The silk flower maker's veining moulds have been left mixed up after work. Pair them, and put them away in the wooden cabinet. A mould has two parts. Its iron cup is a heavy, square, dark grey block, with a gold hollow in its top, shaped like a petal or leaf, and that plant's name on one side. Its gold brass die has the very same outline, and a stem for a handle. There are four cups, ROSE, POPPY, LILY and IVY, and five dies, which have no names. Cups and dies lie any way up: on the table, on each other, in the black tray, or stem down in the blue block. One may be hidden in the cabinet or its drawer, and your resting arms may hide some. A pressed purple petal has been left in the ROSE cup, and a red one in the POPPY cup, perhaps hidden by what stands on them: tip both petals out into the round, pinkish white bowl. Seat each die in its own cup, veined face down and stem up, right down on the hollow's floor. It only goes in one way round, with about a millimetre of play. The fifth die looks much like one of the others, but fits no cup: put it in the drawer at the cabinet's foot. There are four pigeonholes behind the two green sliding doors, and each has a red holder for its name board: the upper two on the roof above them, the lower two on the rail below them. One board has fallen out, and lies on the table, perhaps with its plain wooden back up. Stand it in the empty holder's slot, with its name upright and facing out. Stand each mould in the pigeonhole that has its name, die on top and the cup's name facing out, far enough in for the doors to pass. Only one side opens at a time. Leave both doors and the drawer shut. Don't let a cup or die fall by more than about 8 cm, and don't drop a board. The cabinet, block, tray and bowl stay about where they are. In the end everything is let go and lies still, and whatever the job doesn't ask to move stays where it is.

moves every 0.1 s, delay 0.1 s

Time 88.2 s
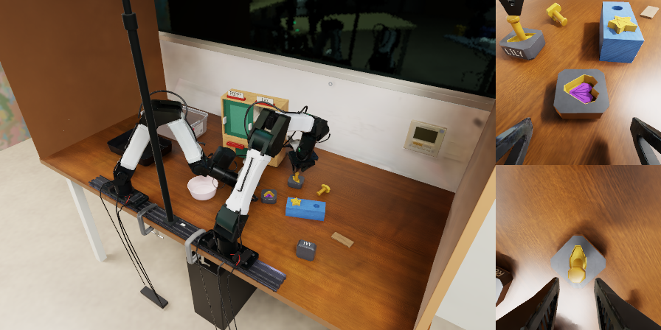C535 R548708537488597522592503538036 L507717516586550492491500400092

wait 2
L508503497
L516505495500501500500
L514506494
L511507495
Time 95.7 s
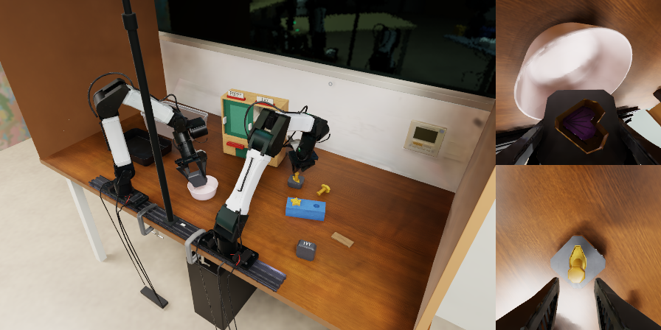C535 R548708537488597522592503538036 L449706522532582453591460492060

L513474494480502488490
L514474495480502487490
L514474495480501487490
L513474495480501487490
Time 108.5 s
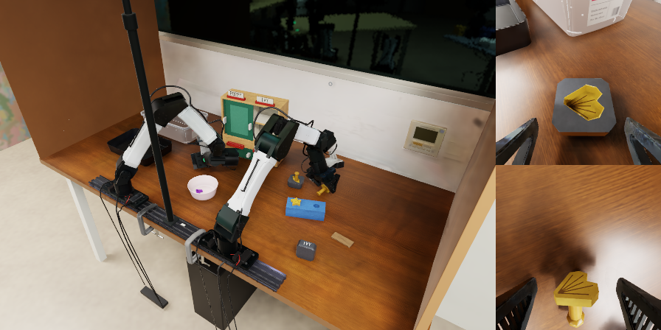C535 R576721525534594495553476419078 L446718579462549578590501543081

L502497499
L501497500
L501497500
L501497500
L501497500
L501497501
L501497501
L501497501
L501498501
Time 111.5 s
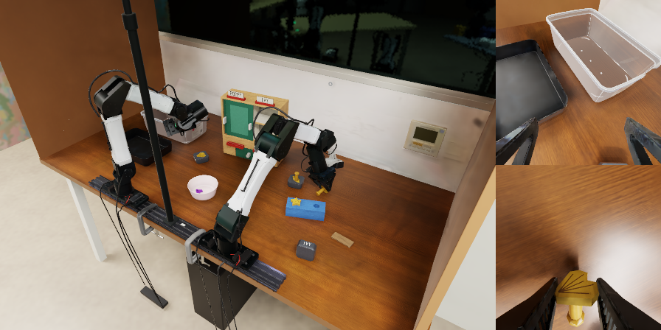C535 R575719524532594493554476419038 L419684593465551578589492545081

R505468507509503500490 L463520500497502508500
R504465507511503500490 L460522498497502508500
R503455510518506500490 L469523497493505505500
R500446511524509501490 L479527496490509500500
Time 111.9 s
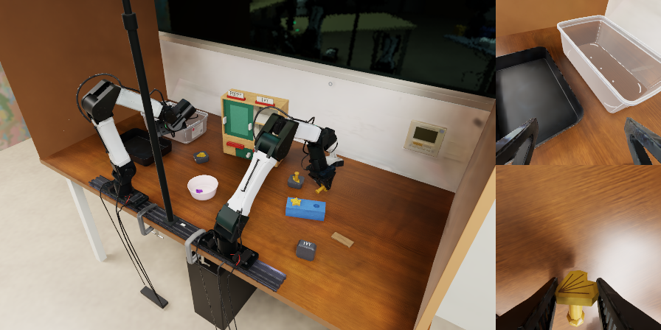C535 R574718525529596495554479419038 L408685594465549580589492544081

R493443512528511503490 L489527495487512494496
R485450511529511505490 L497527493484515490500
R475461513528511507490 L507524492483517487494
R468467515527510509490 L513524490483518484500
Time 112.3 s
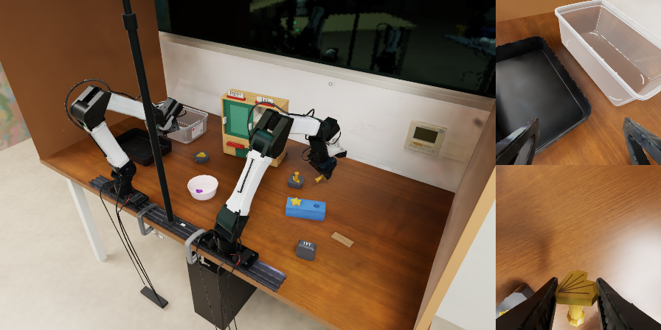C535 R573705528529595515546500411038 L404688593477558578592486537077

R464469516527510509490 L518523487483518483495
R461468518528510509490 L521524484483518483500
R456468519528510510490 L525522482483518483500
R451470522528510510490 L527521481483518483500
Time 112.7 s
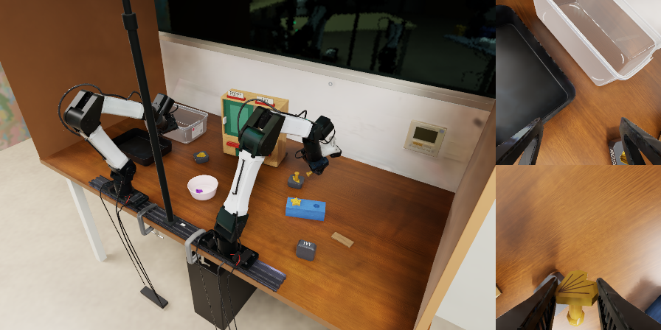C535 R564701530527590534536523410038 L409690591501569572593472526072

R449473522527509511490 L530518480483518482494
R449476520526509511490 L531514481484517482494
R461480514519507510490 L525510485487513486500
R461481513518507510490 L526506486489512486500
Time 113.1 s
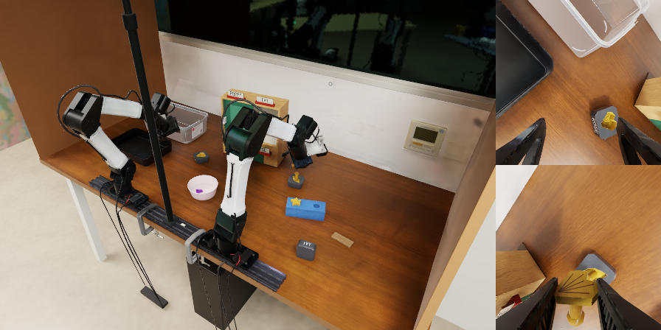C535 R550696536526581553526547416038 L416693586523577560590460517067

R460481515520508508490 L529503487489512484500
R464482513518507507490 L525502490490510486500
R462483512518507509490 L527501489489510485494
R462484513519508509490 L530501488488511485494
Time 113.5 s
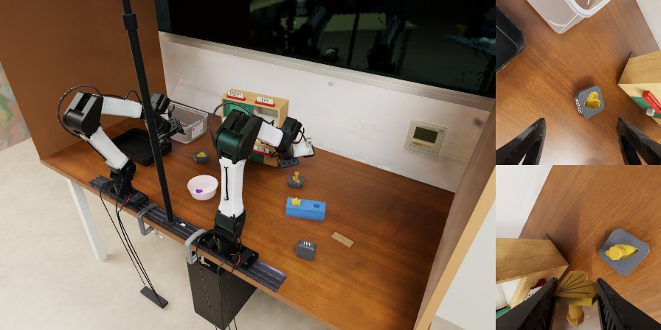C535 R539695540526572565518562424038 L423693582539577550586450511065

R464486511516507508490 L528502489489510486500
R463487511516507508490 L529501489489510485500
R464487511518509507490 L532500489489510484500
R467487509516509507490 L529500490489509486500
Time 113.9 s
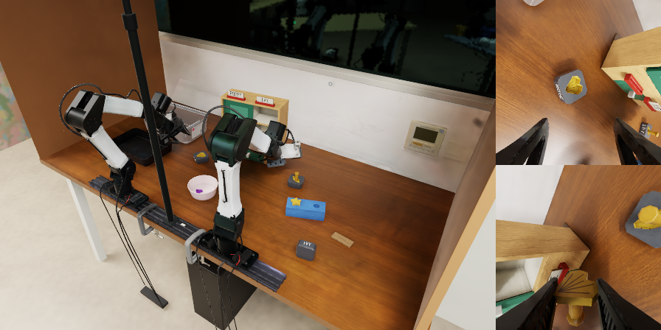C535 R525693546526559576511577437038 L431692578555574538578438508061

R466489508516509508490 L530500488488510485500
R467489510517510508490 L533498487488512484500
R472489508515509507490 L530499487489511486500
R471492507515510508490 L532499485488512485500
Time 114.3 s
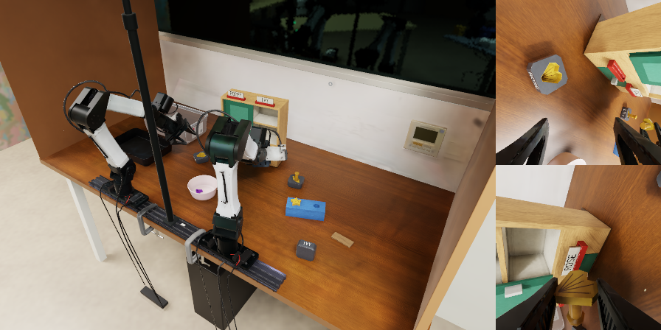C535 R514693549527549583504585448038 L438692576566570528571430507061

R470494508516511508490 L534498485487512483500
R475499506512509507490 L528500486488511486500
R476507505510510508490 L527500484486512485500
R474507507513511507490 L530499484486513483500
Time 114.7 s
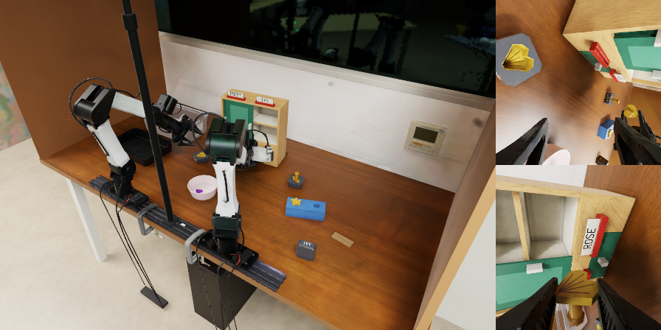C535 R503690553529535589496593464038 L446691573577561516561421507061

R479505505510509506490 L524501486488511487500
R479510504509509507490 L523503483486512487500
R479507505512510507490 L523502485486512486500
R481506504510508506490 L518505486487511488500
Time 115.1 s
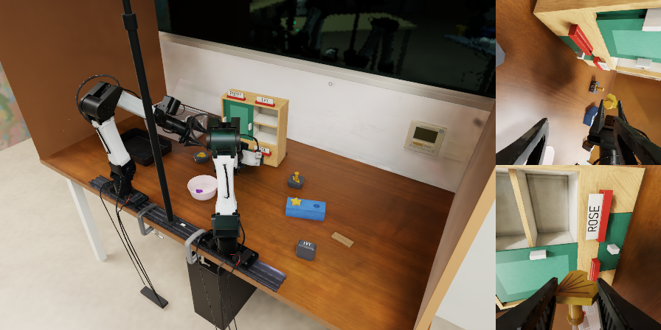C535 R494691556534524591490597478038 L454689571587550505550413508061

R484509503507508505490 L514506485487510490500
R488504504509509504490 L512505486488510491500
R486503505509507504490 L511508486488510492500
R490501505507506504490 L508509487489508494500
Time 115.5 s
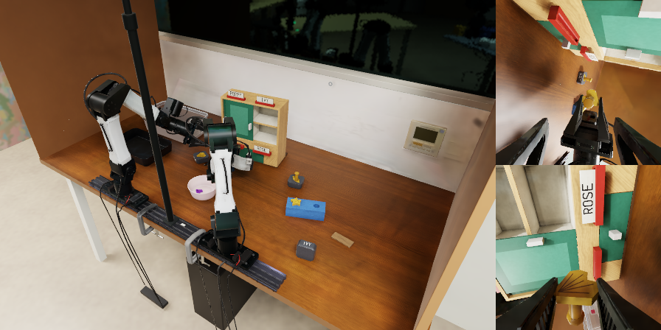C535 R487694557538517591485598488038 L458688570591540495540409510061

R493496507507505503490 L507508488490508494500
R493493509508505503490 L506508489491507495500
R491494510508504503490 L505510489491507496500
R491495509507503503490 L504510489491507496500
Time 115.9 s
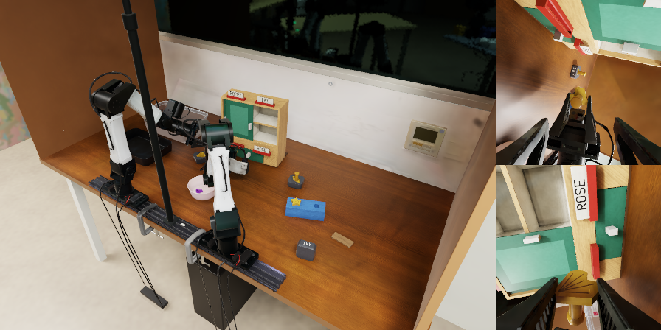C535 R484696558542513590483598494038 L461688569593534489535407513061

R491496508507502503490 L504510490492506496500
R491496509507502503490 L503511490491506496500
R491497509506502503490 L502512489491506497500
R493496508505501502490 L500514489491505499500
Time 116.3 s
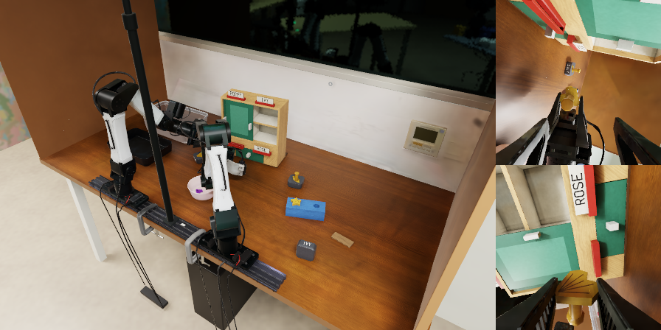C535 R482697558544510589481598498038 L462687569595528486530406513061

R496494507504501502490 L499513489492505500500
R497493507503501502490 L499513490494504501500
R496493507503500502490 L499513491494504501500
R495493507503500501490 L499513491494503501500
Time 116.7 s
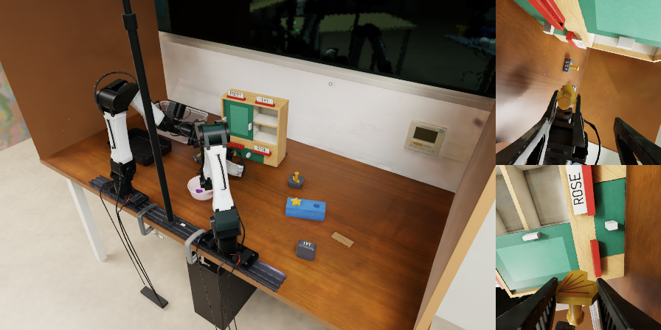C535 R482698558545509589481598500038 L463688568595527484530406515061

R495493507503499501490 L498510492496503501500
R496495505 L498507494497502500500
R498498503 L499504497
R498499502 L499503498
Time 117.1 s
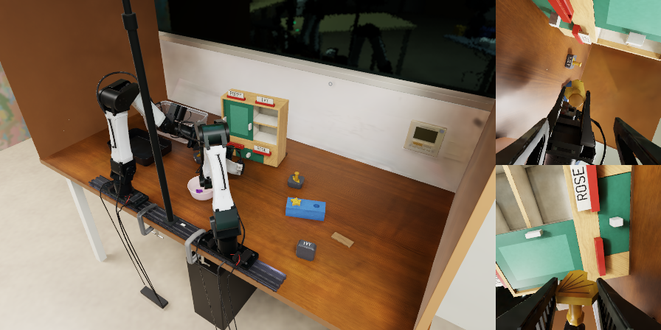C535 R481696560545507589480598502038 L462690566594527480531407518061

R498499502
R499500501
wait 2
L508501499
L517503497
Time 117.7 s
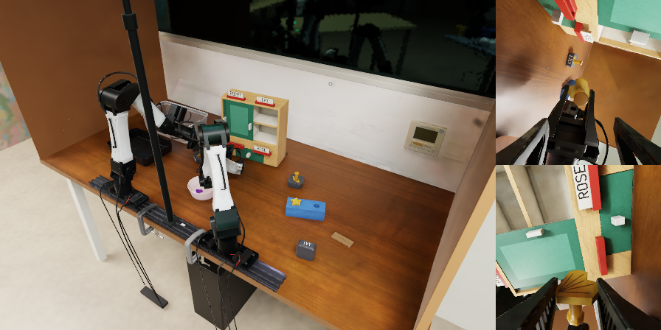C535 R481696560545507589480598502038 L463690566594526479530406518061

L521507496
L519509499498497502500
L516507503499496502500
L512505505499496502500
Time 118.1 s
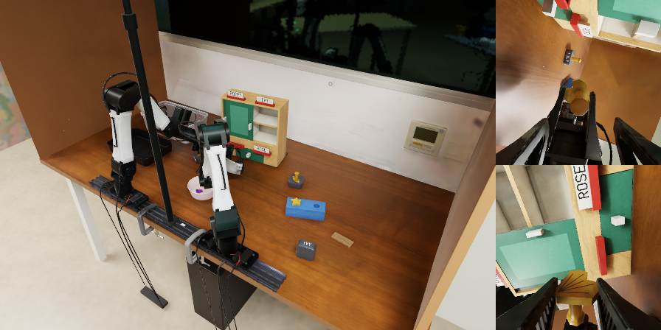C535 R481696560545507589480598502038 L468692563594525477529406517061

L510504505499496502500
L510501506501496502500
L511501506501497501500
L512501507502497501500
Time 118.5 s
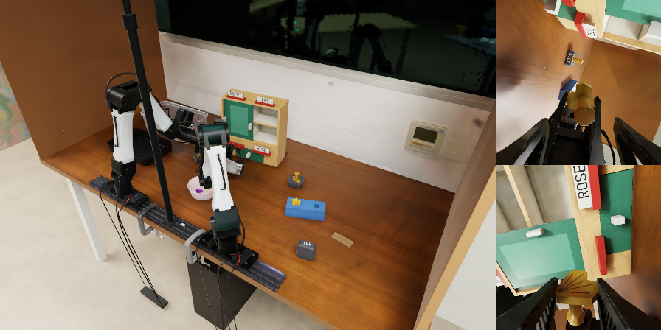C535 R481696560544507589480598502038 L471693562594526477530407519061

L513500507502497500500
L512497508502497500500
L510495510502497500500
L508495510502497500500
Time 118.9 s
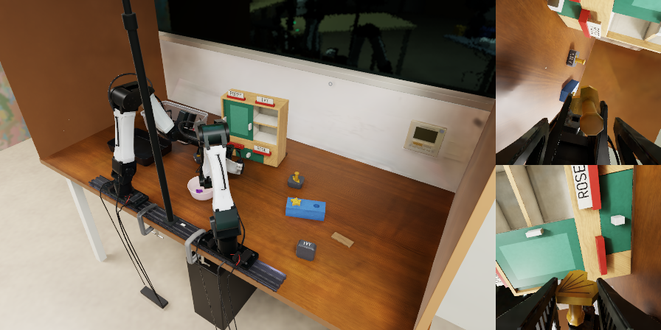C535 R481696560544507589480598502038 L473695561594527477531407520061

L507495510502497499500
L506496509502498500500
L505496509502498500500
L505496509503498500500
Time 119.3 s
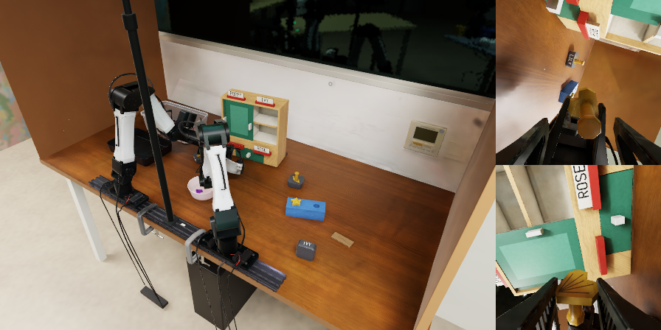C535 R481696560544507589480598502038 L473695561594526478531407520061

L504497507502498500500
L502499504
L501500502
hold
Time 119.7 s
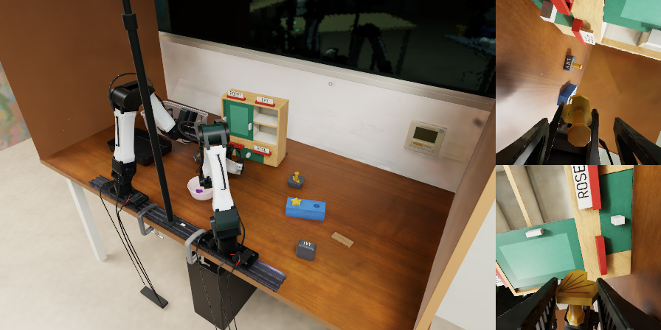C535 R481696560544507589480598502038 L474694563594527480530407519061

hold
hold
hold
L500500499500500500460
L500500500500500500460
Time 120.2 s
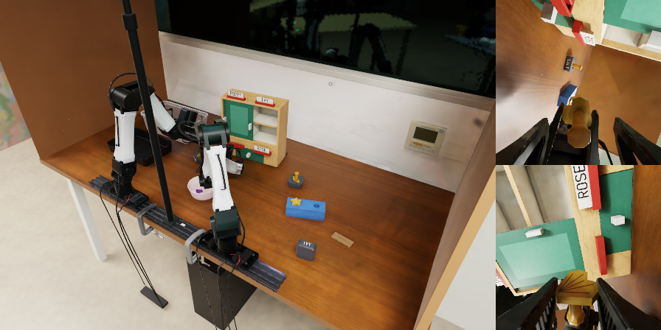C535 R481696560544507589480598502038 L475694563594527480531407519040

L500500500500500500461
L500500500500500500478
L500499500501500499483
L500499500501500499483
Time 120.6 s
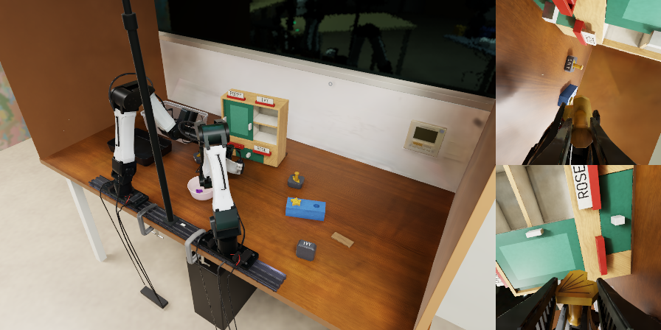C535 R481696560545507589480598502038 L475694563594527480531407520018

L500499500501500499483
hold
R500500500500500500528
R500500500500500500528
R500500500500500500523
hold
R494500489
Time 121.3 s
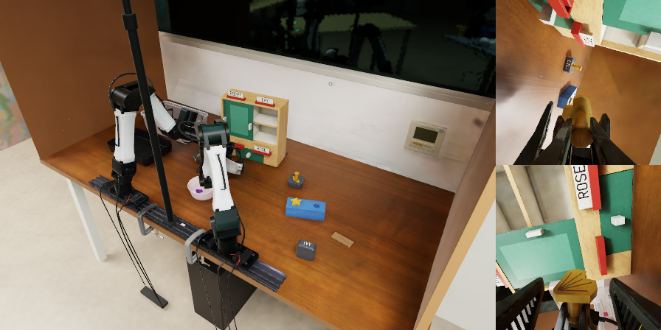C535 R481696560545507589480598502065 L475694564594527481530407519018

R489499478 L499500498
R486500471 L491499500502501501490
R490497469498501499500 L484499502504500501490
R497491477498501498500 L481499502511501502490
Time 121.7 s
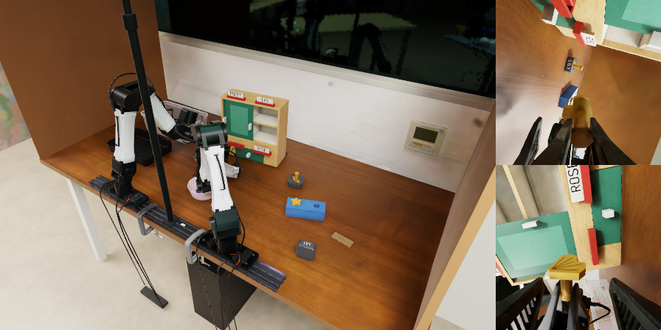C535 R476698555542509591481598499065 L474695563594528480532407519018

R501490483497500497500 L482495503519502501490
R504493487495499496500 L485494505525503501490
R504495487494498495500 L486496508528504502490
R503494488494496494500 L485499510529504504490
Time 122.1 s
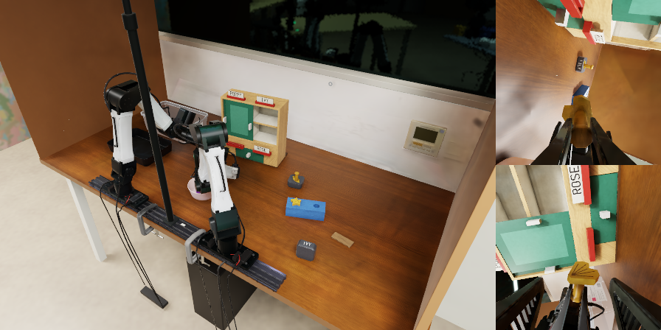C535 R476697551541512591483598495065 L469697563592535482537407505018

R502494488493495493500 L486498512531505504490
R503494488492494492500 L487494515532507503490
R504494488492494492500 L488493517532508503490
R507494488492494492500 L489490519533509503490
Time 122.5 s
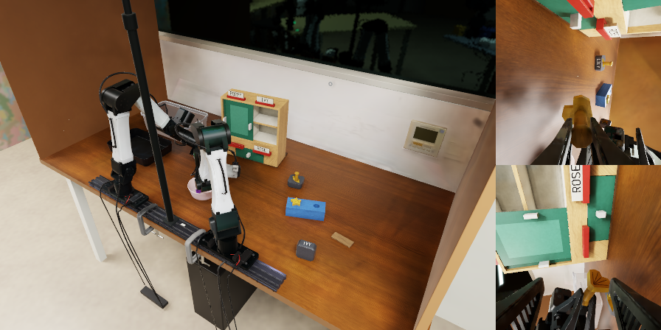C535 R475696548536518591490598485065 L464701563587547485544412482018

R508495487492494491500 L490488519533510503490
R509495486491494491500 L489487519532512504490
R509495485490493490500 L489488520531512504490
R511494484490492490500 L489488520530514504490
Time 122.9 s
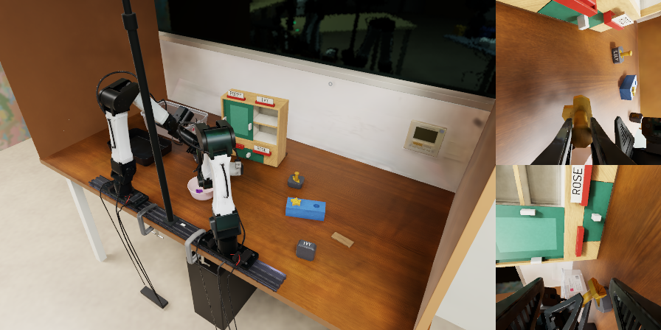C535 R477696545532525591498596474065 L460704565581557487547423456018

R512494484490492490500 L488487519529515504490
R514495483489491489500 L488487519529516504490
R514495483488490489500 L488487519528517504490
R517495481487489487500 L488487518527518505490
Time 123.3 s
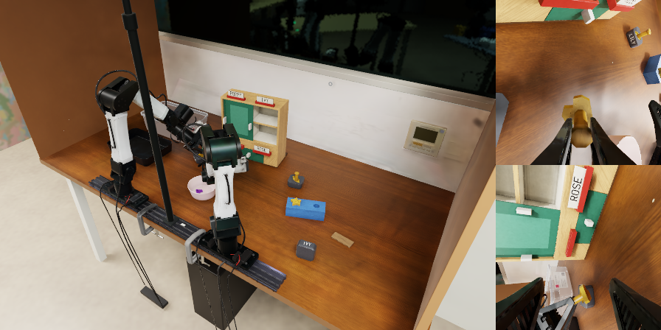C535 R481695541528535589509591461065 L455705568574566488544439434018

R518495480486487487500 L488488518526518505490
R521494479485486486500 L488489518525519505490
R521491480486485485500 L488490517523520506490
R521486483487484485500 L488491517522521506490
